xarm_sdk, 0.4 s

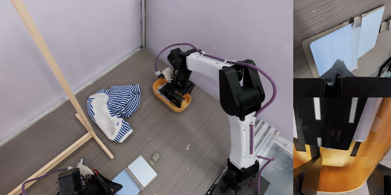R 356 -447 19, 4 3 -100, 10 -99 -3, 60. L 286 7 31, 7 -67 -74, -7 -74 66, 0. Camera 148 6 759, 38 -39 -84, -71 -70 0
right.set_servo_cartesian([356.2, -446.5, 19.1, -178.5, -2.7, 5.7])
right.set_gripper_position(580)
left.set_servo_cartesian([286.2, 7.3, 31.0, 138.1, -5.7, -0.2])
left.set_gripper_position(0)

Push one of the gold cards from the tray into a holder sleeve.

right.set_servo_cartesian([363.7, -450.1, 70.8, -180.6, -4.6, 5.3])
right.set_gripper_position(568)
left.set_servo_cartesian([283.8, 12.5, 24.5, 140.2, -5.2, 0.1])
left.set_gripper_position(4)
